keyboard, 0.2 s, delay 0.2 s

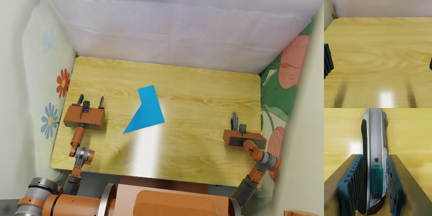R 370 1195 276, 4 86 50, 99 1 -10, 19. L -310 1167 423, 10 39 92, 99 0 -11, 88. Camera 1247, 2 95 31, 100 -2 0

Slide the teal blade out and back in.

R> d1 f4 s3 x19
